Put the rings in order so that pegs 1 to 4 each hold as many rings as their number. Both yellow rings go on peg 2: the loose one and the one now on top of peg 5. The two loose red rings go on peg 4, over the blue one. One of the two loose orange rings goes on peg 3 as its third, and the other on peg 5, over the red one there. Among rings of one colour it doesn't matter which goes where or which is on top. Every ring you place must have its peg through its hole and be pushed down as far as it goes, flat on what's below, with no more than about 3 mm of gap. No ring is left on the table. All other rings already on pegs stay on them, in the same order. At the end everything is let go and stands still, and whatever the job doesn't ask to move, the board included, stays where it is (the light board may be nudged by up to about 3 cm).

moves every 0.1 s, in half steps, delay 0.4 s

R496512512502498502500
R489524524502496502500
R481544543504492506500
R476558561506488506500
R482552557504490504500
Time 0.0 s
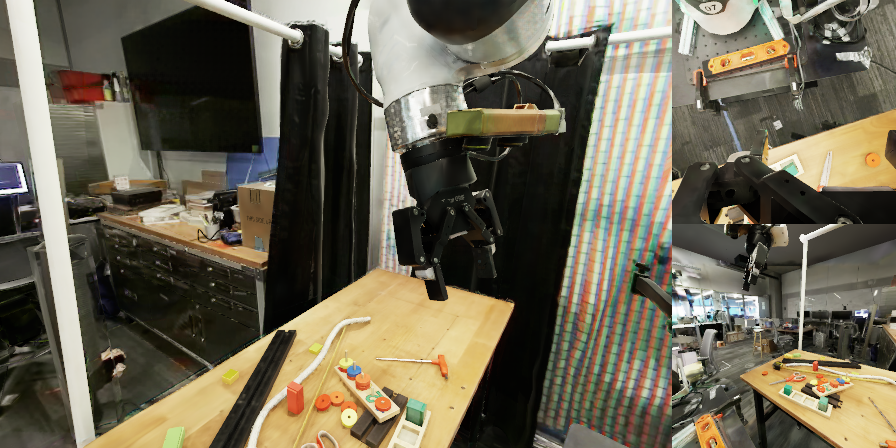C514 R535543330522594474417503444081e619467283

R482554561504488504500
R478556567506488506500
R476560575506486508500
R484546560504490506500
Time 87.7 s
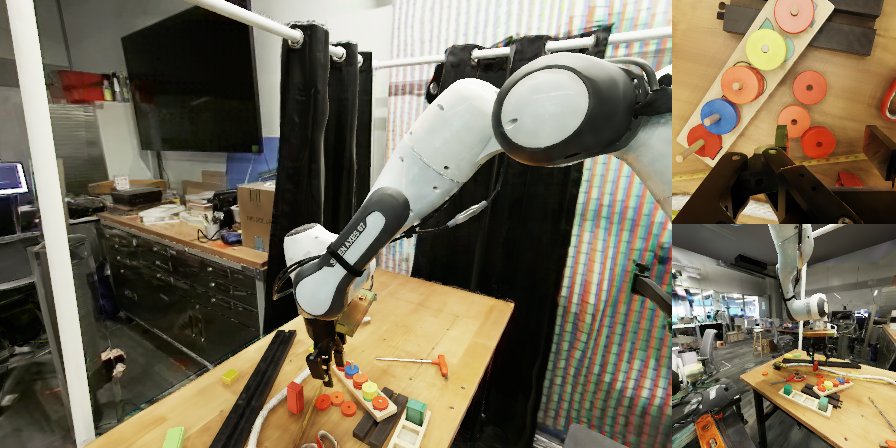C514 R495628402520598503465510407055e560494343

R481566523500488496500
R489564524502494498500
R491558524
R489546524
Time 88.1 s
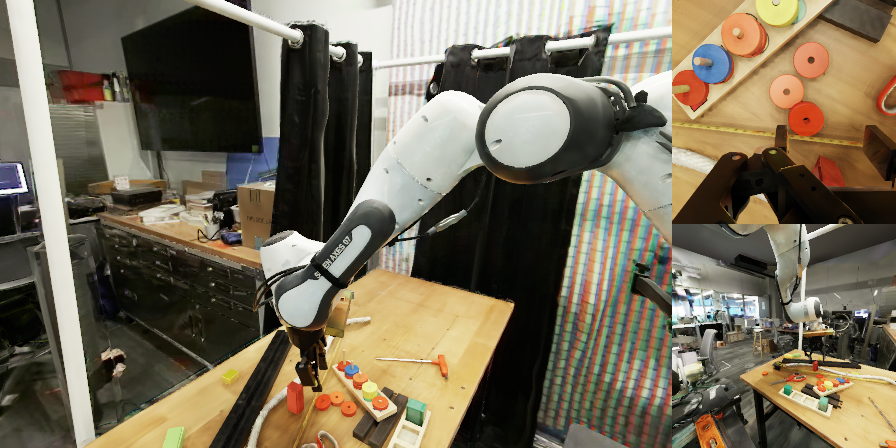C514 R489631402523597507485511402055e556499344

R487542524
R485540524
R485542524
R485544526
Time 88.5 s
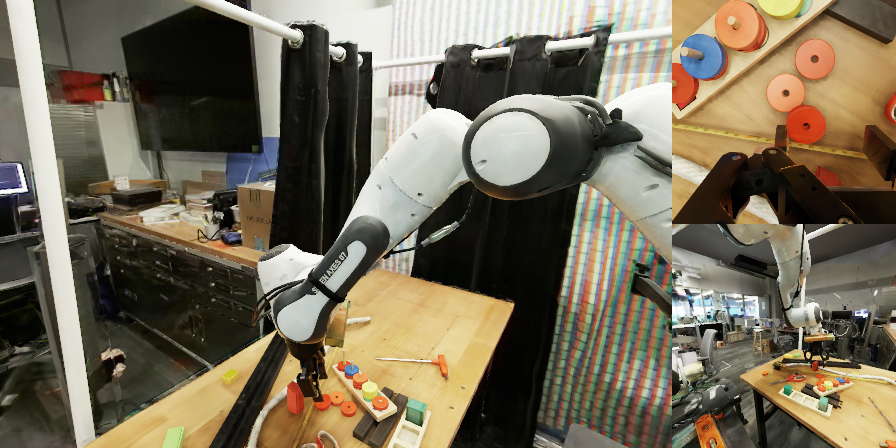C514 R490637402526596507487510401055e554503345

R485544526
R485540524
R483534523504498504500
R481528521504500504500
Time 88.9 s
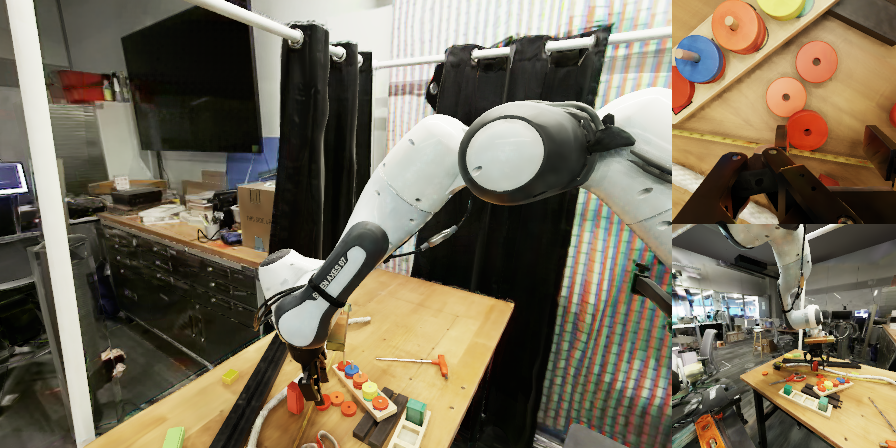C514 R491640402526596507487510401055e553504346

R481526523504500504500
R483524521504500504500
R483524519
R485524518
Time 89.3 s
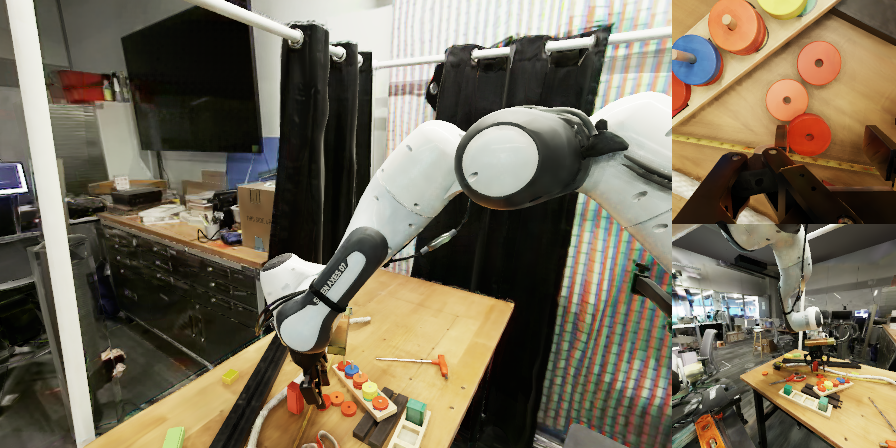C514 R491642403526596507487510401055e553505346

R490518514
R494510508
R496502504
hold
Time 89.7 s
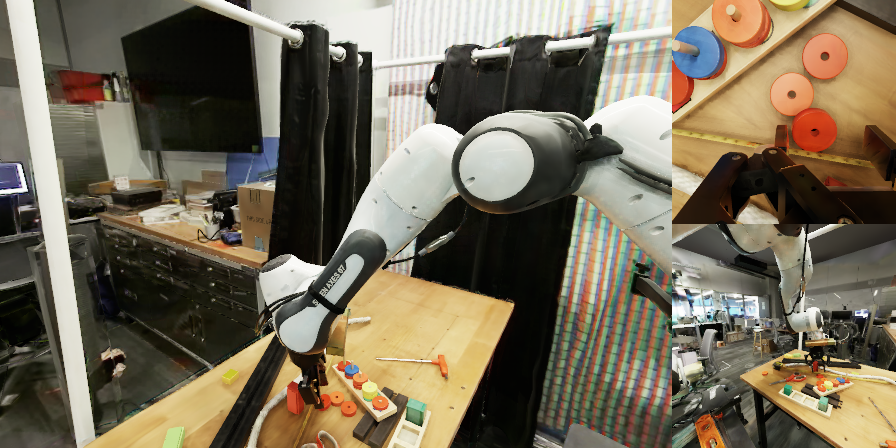C514 R490643404525597508488511401055e552507347

R500494498
R502496496
R504496496
R504496494
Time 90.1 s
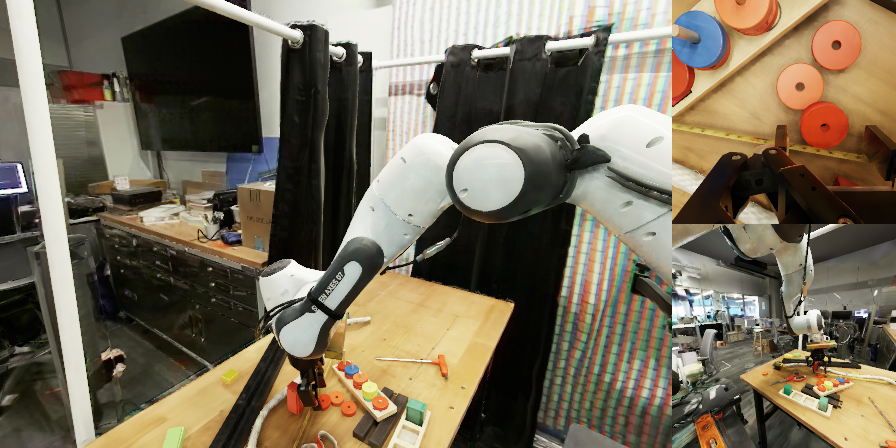C514 R488645406524597508488511401055e552509348

R504496494
R504496494
R504496494
R504496494
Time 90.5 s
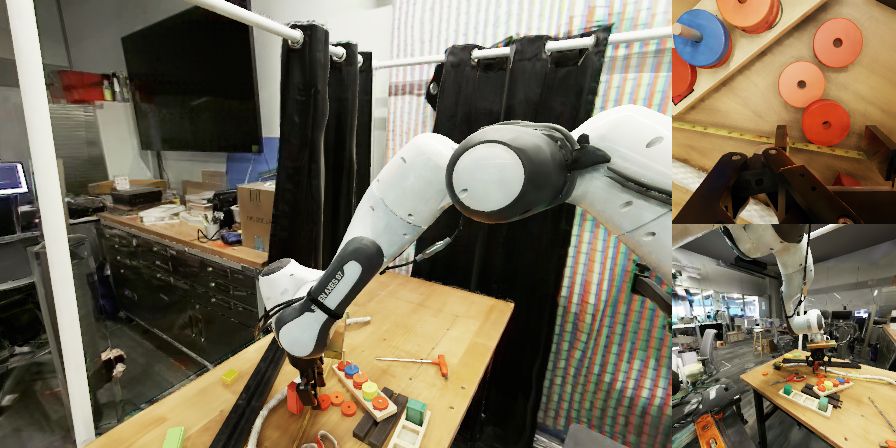C514 R488645406524597508487512402055e552509348

R504496494
R502496494
R502496496
R502496498
R502496498
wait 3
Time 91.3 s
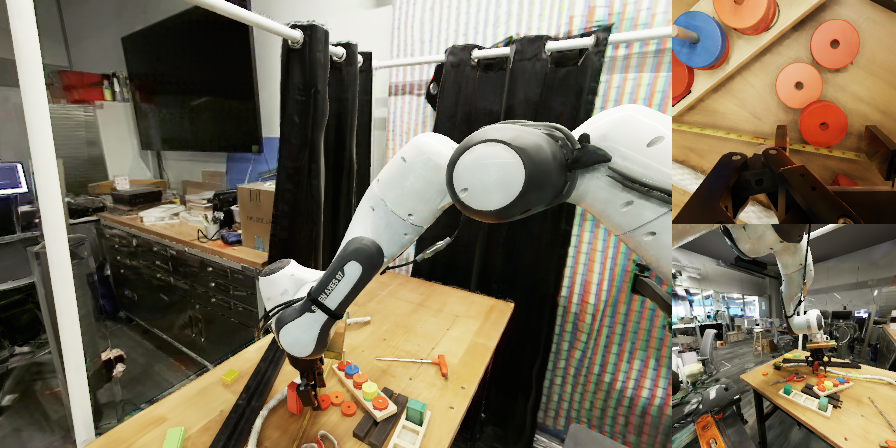C514 R489645405524597508487512402055e552509348

hold
hold
R500504502
R500508504502502500500
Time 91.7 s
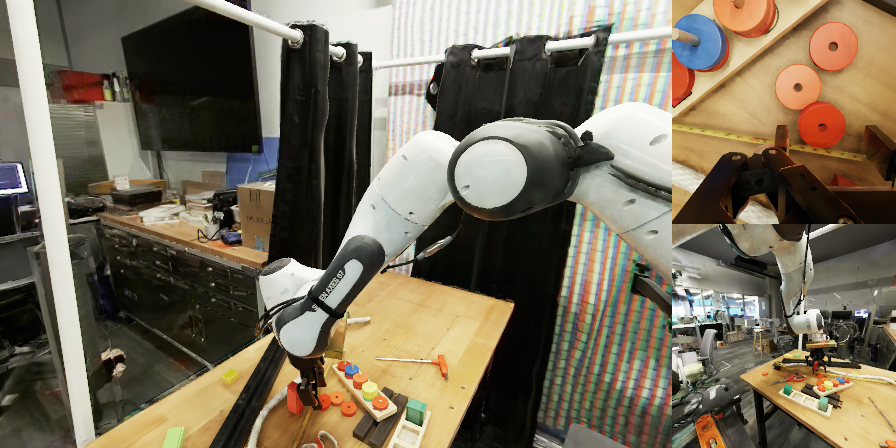C514 R489645405524597508487512402055e552508348

R502512504502504500500
R504516504502506502500
R502520506
R502522508
R502522510
R502522510
R500522510
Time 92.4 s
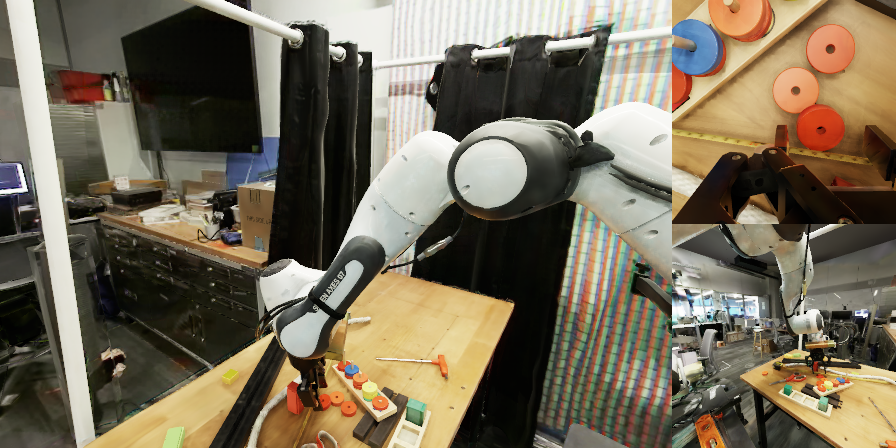C514 R489645405524597508485512402055e552508348

R500522510
R500520510
R498518510
R498518512
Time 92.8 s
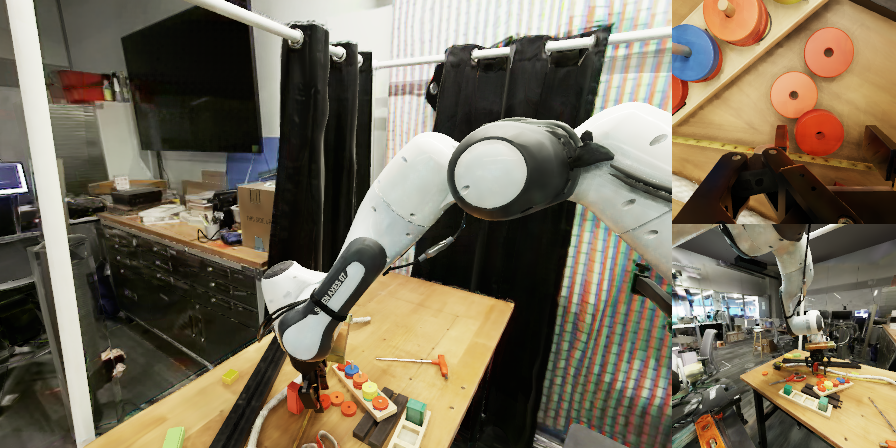C514 R490646404524597508484512402055e552508348

R496516512
R496516512
R496516510
R496512508
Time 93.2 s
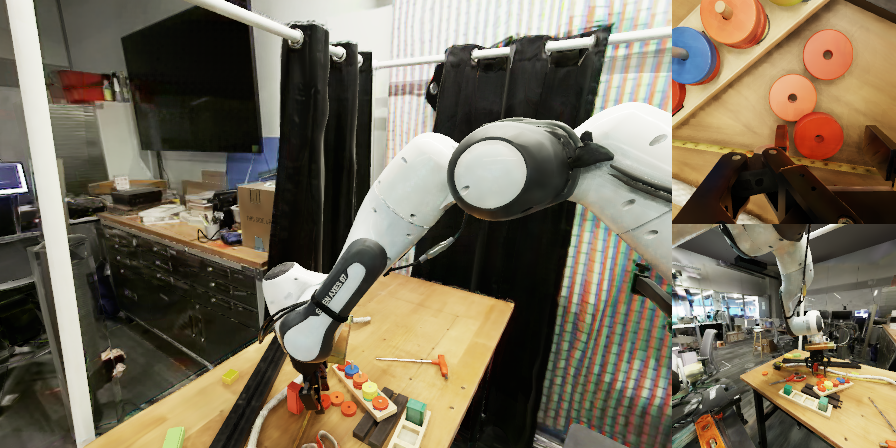C514 R490646404524597508484512402055e552509348

R494506508
R494502506
R494498504
hold
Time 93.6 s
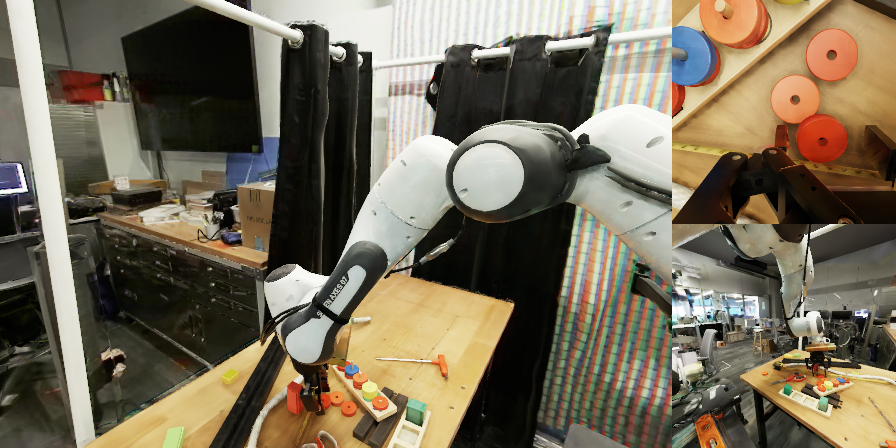C514 R491648405524597508484512402055e552509348

hold
hold
hold
hold
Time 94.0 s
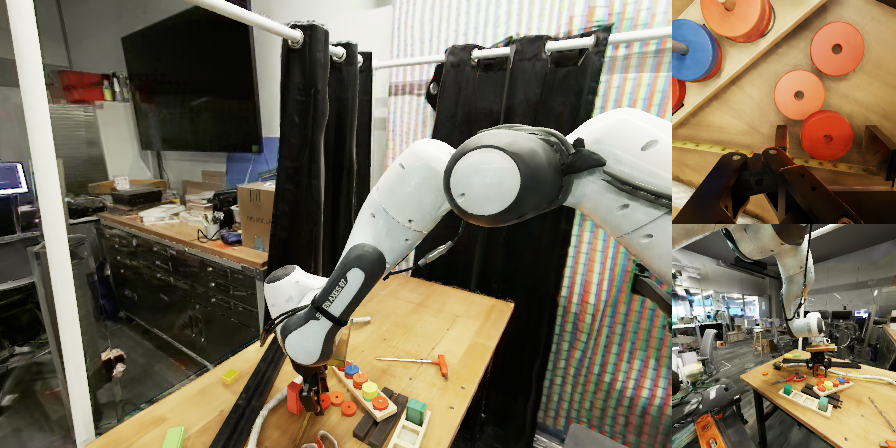C514 R490649406523597509484513402055e551510348

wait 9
R502498500500500498460
R502498500500500498460
R500498502500500500460
R500498502500500500460
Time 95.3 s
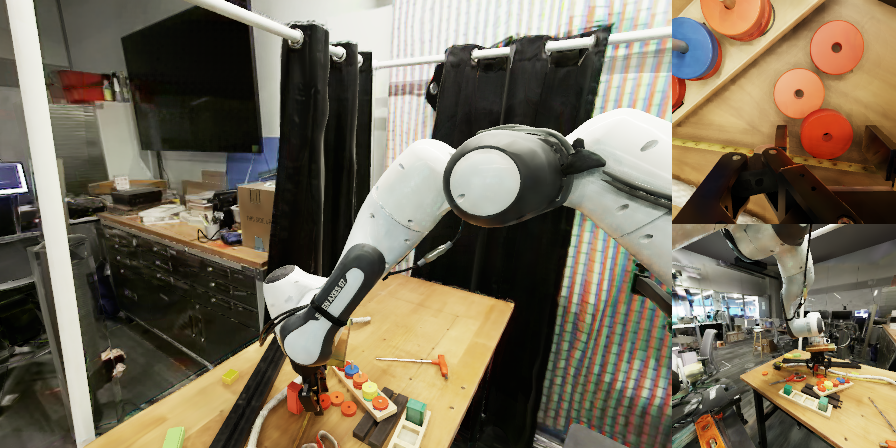C514 R490649406524597509484513402055e551510348

R500498502500500500464
R500498502500500500464
R500498502500500500464
hold
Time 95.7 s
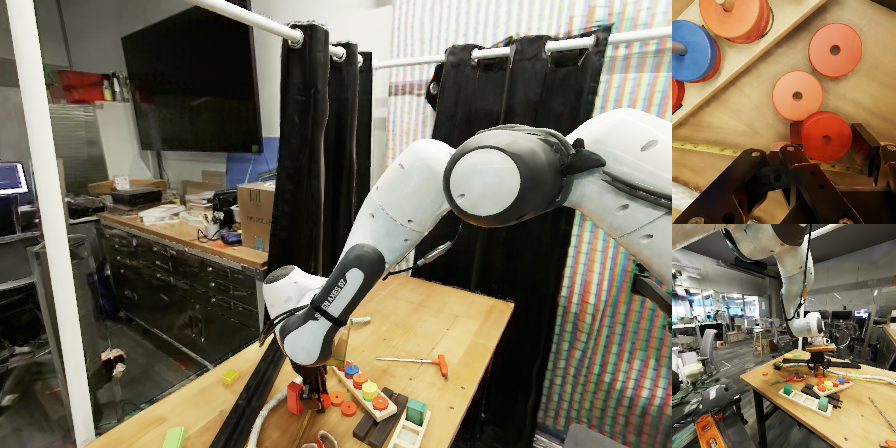C514 R490649405524597508484512402036e551510348

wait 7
R498486498
R498472494
R492446492
R486424488
R478400485
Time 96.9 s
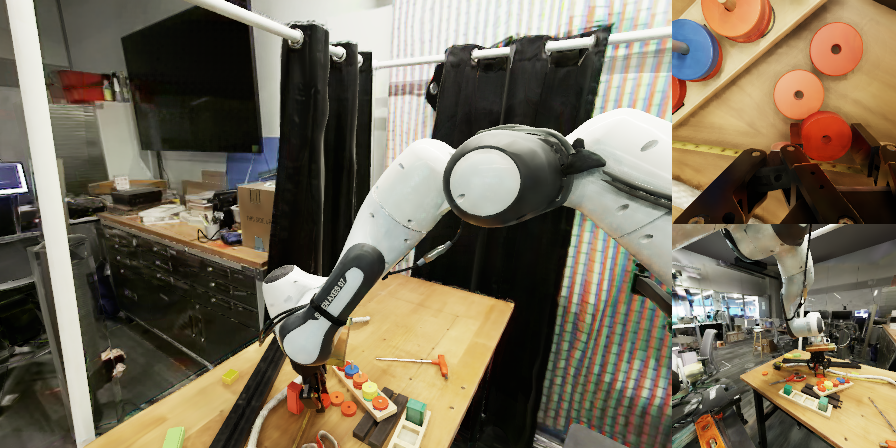C514 R490648406524597508484513402036e551510348

R475388483
R498404500494510506490
R522426515492518510490
R551458536488526514490
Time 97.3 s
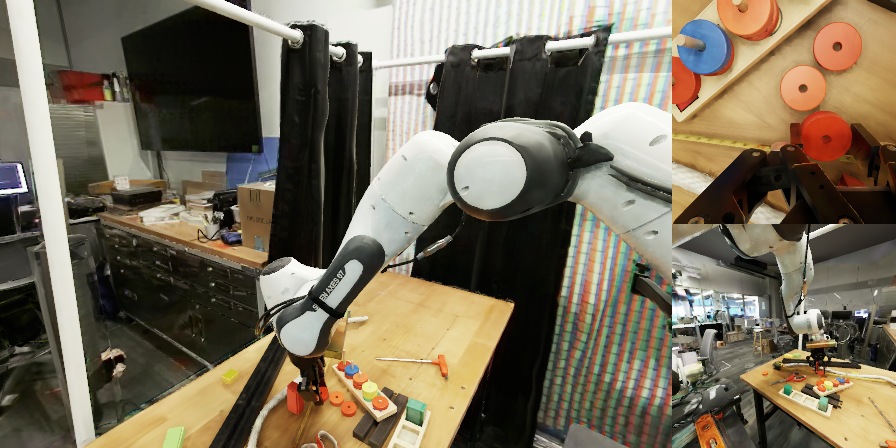C514 R488641406525596510484514402036e553507347

R571482546485530518490
R571496542485526518490
R569500540487528520490
R557498536489528520490
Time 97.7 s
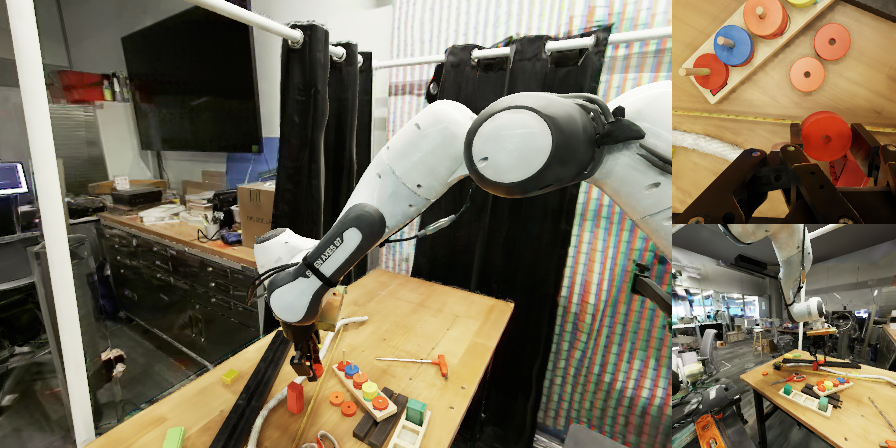C514 R487628410522597507478512403036e556501346

R549496532491526520490
R539502525493522520490
R531508517493520518490
R524512509496516516490
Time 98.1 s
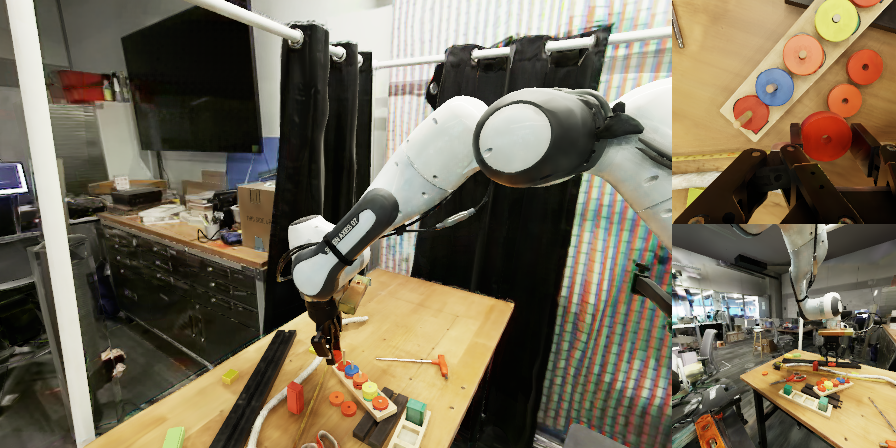C514 R500628420517598498463505407036e562500351

R516512504496514516490
R506516498498510512490
R500518496498506510490
R496522494500504510490
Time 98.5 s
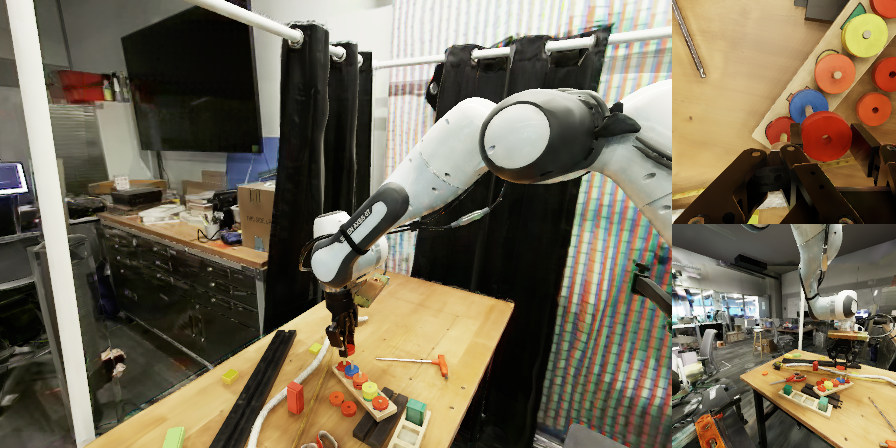C514 R507628425512599493453499412036e567499354

R494526494500502510490
R494526494500502508490
R494526494500502508490
R492524496500502508490
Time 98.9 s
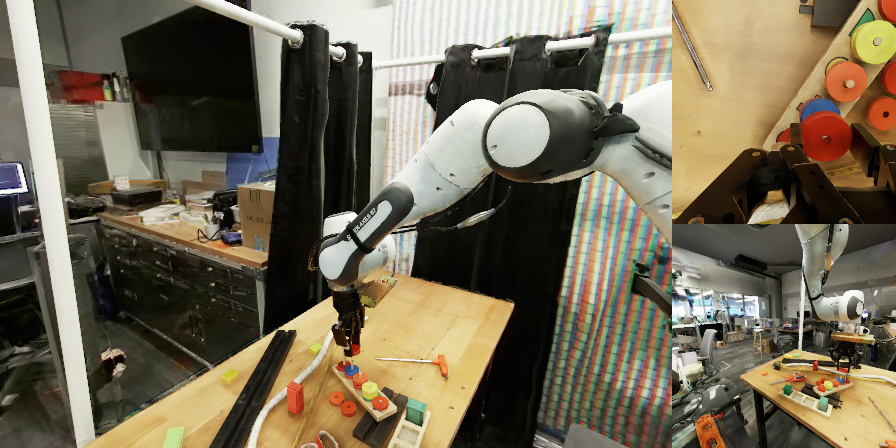C514 R509630426510599492451498413036e568500355

R492518498500502508490
R492514498500502508490
R492512498502502508490
R492510500502502508490
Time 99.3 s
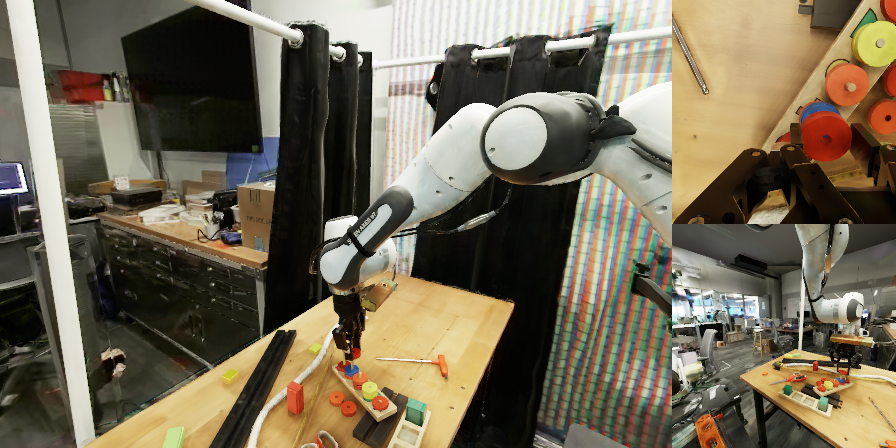C514 R509632426509599492451497413036e568500356

R492510498502502508490
R494510496500502508490
R496506496
hold
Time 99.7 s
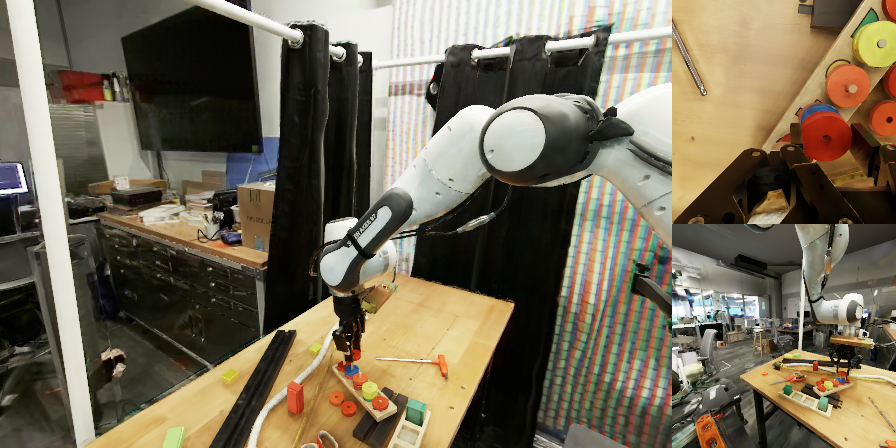C514 R509633426509599492451497413036e568501356

hold
hold
hold
hold
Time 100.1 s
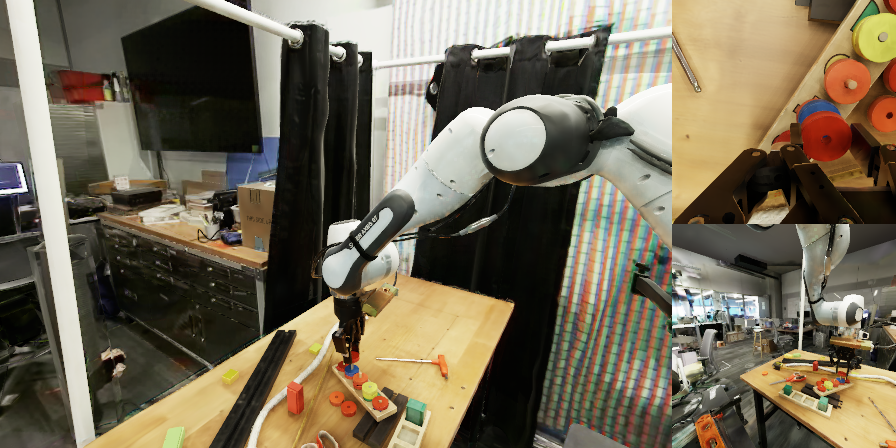C514 R508634425505600492450496413036e569501357

hold
hold
R502496500
R502492500
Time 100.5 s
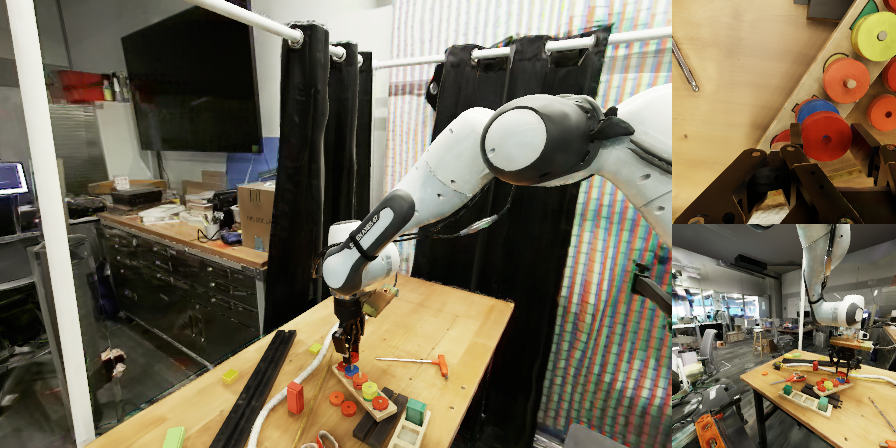C514 R508634425505600492450496413036e569501357

R502494500
R502496500
hold
R502498500
hold
hold
hold
hold
R502494500
R504492500
R504494500
R504494500
R504496500
R502498500
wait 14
R502498498
R502494498
R502496498
R502498498
R500502498
R500504498
R500504498
hold
hold
hold
hold
R498500502
R496498502
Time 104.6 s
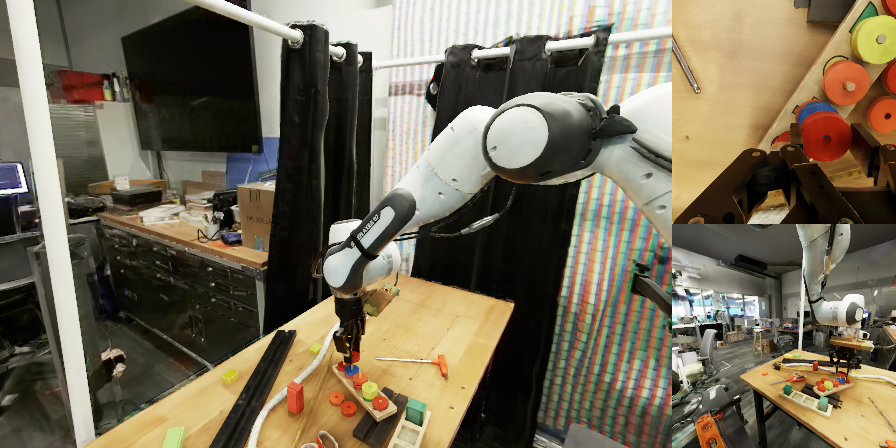C514 R508634425505600492450496413036e569500357

R496498502
R496500502
R496502502
R498502502
R498502502
R498502502
R496502502
R498502502
R498502502
R498502502
R498502502
R498502502
R498502502
R498502502
R498502502
R498502502
R498502502
R498502502
R498502502
R498504502
R498504502
R498504502
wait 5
R502500498
hold
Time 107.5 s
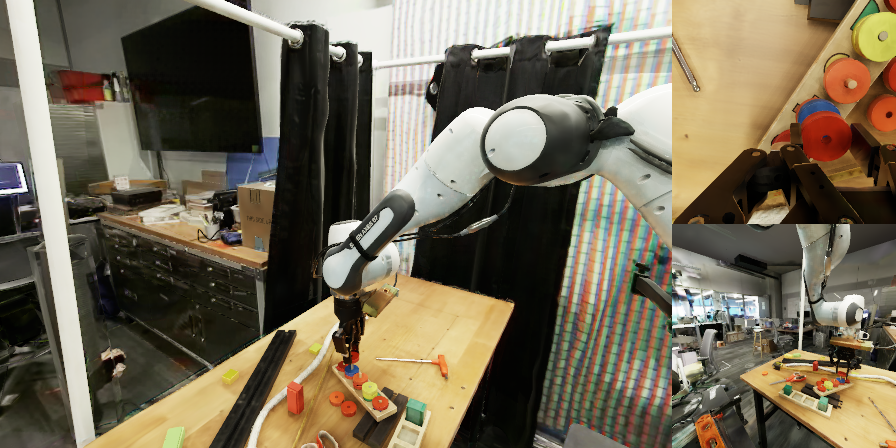C514 R508634425505600492450496413036e569501357

R502502498
R502504498
R502506498
R500506500
R500504500
R498504502
R498502504
R498504504
R498506502
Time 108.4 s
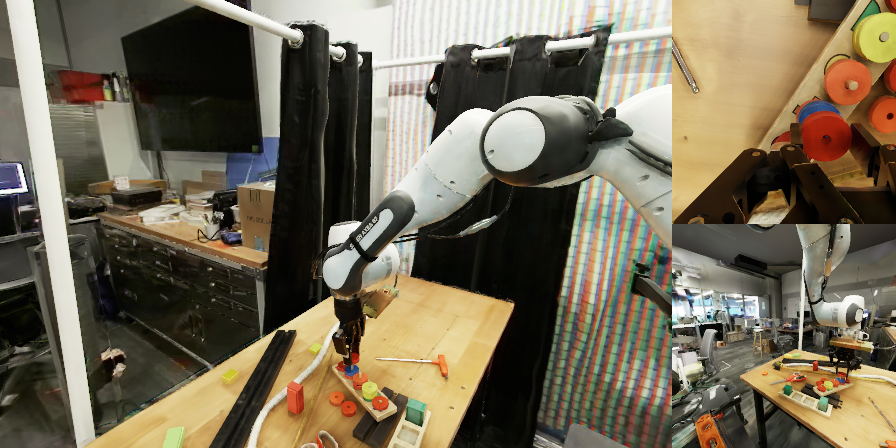C514 R508635425505600492450495413036e569501357

R498508502
R500512500
R500514500
R500518500
R500520502
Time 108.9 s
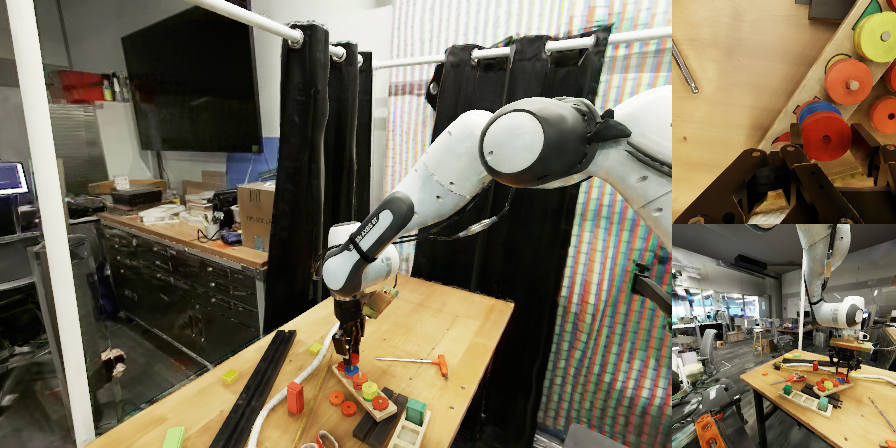C514 R508635425505599492450495413036e568502357

R498520502
R498516504
R498512504
R498510504
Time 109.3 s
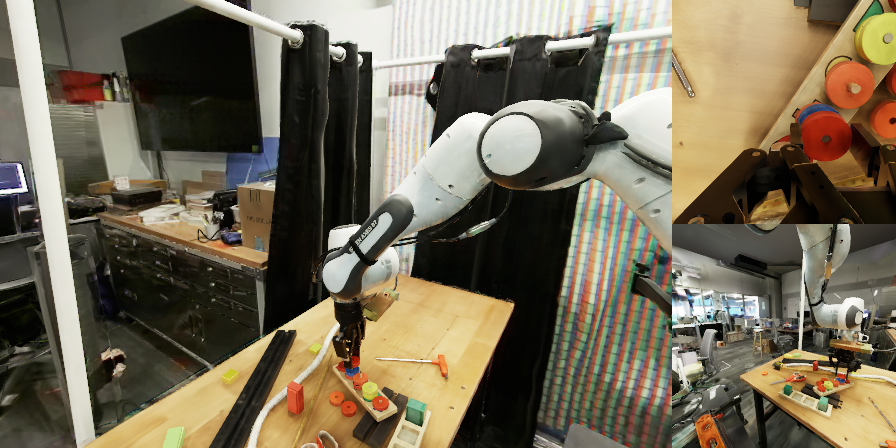C514 R508637425506599491450495413036e568503358

R498508504
R498506504
R498504504
R498504504
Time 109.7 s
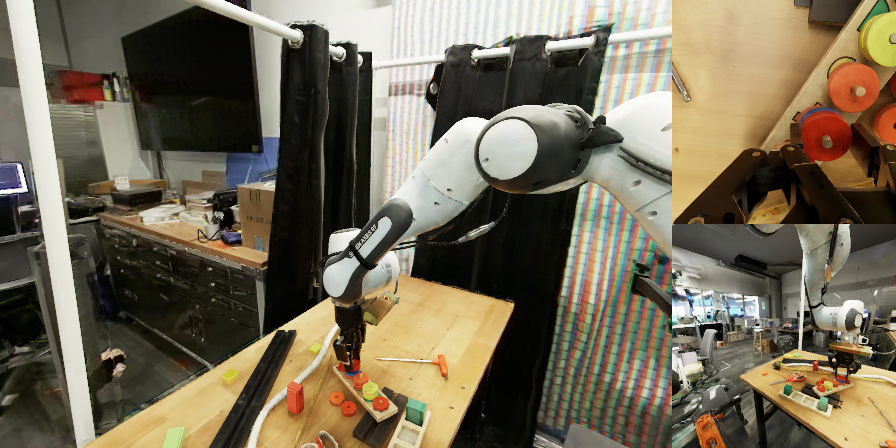C514 R509639424506599491450495414036e568504358

R498502502
hold
hold
hold
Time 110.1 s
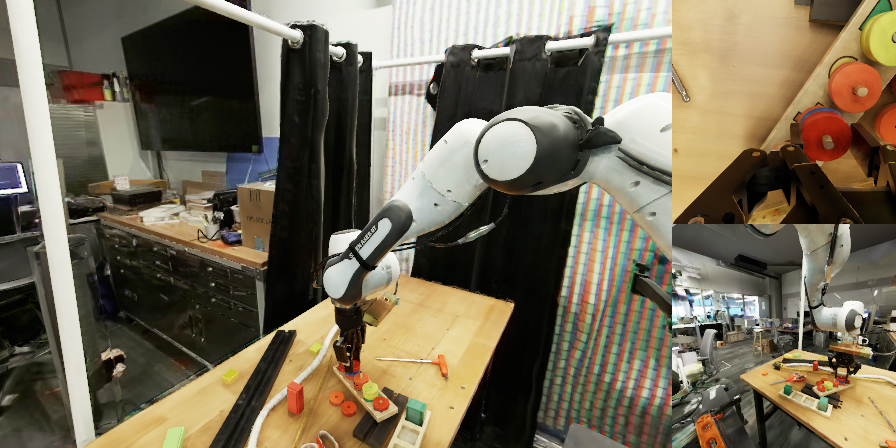C514 R508640425505599491450495414036e568504358

hold
hold
hold
R502498498
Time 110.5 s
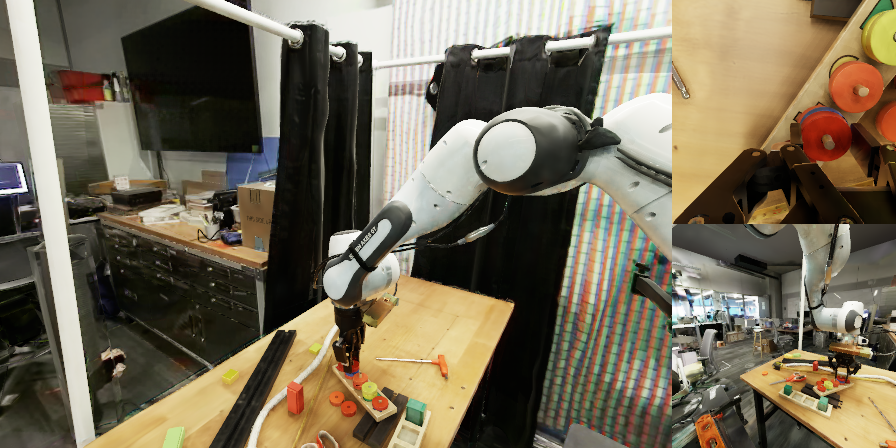C514 R508640425505600492450495413036e568504358

R502498498500500498514
R502498500500500498513
R504498500500500498513
R504498500500500498509
R504498500
R502496498
hold
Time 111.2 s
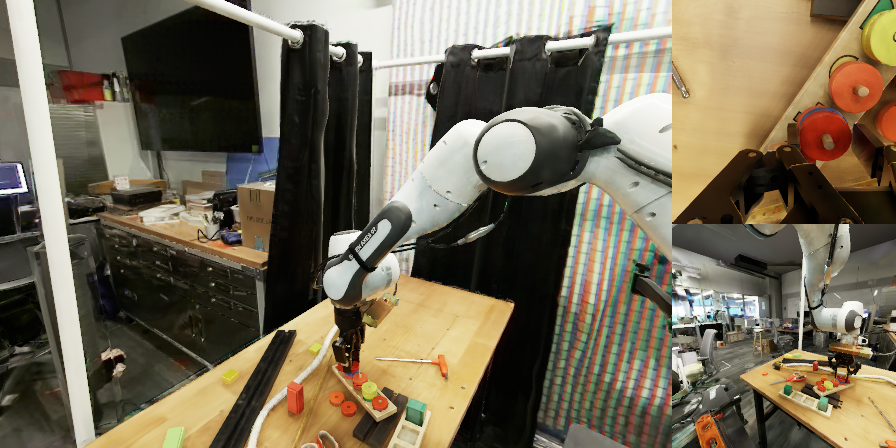C514 R508640425505600492450495413047e567504358

hold
hold
hold
hold
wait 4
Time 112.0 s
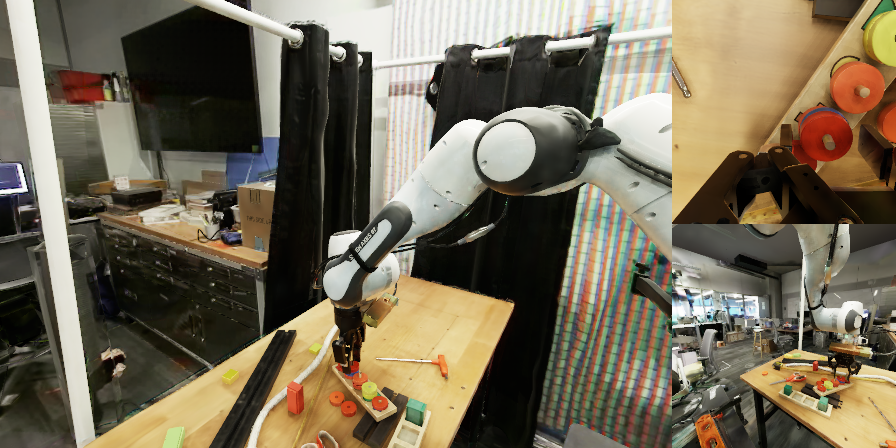C514 R508640425505600492450496413049e567504358

hold
hold
hold
hold
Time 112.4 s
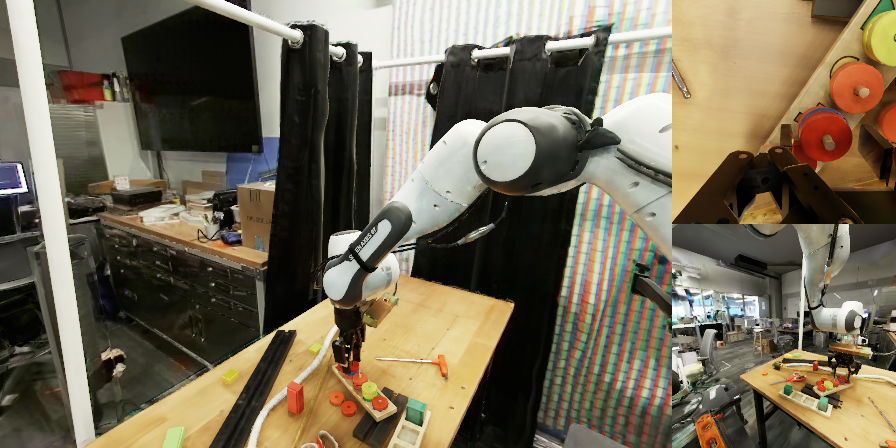C514 R508640425506600492450496413049e567504358

hold
hold
R502486498
R502470498
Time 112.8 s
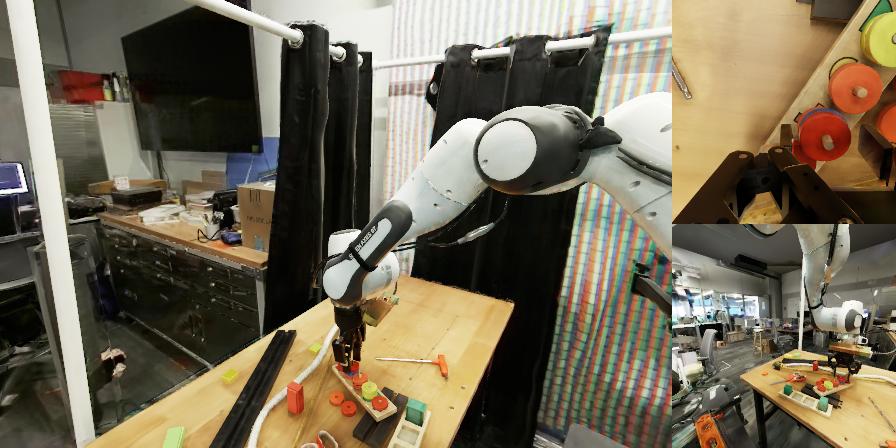C514 R508639425506599492450496413049e568503358

R500452496
R496442494
R492448490500510502500
R486462486502520502500
R485478480502534502500
R485490474502544502500
R485496470502548502500
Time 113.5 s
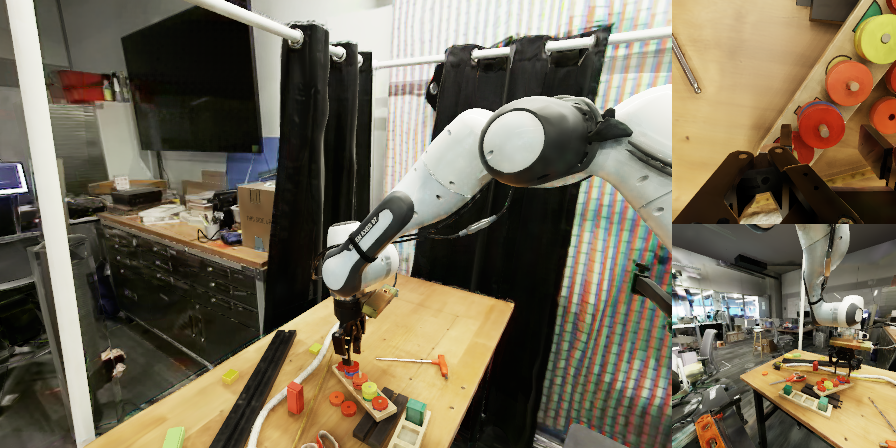C514 R508632425506600493449497414049e568500356

R483500469504550504500
R481500471506552506500
R479502471508554506500
R479502473508554506500
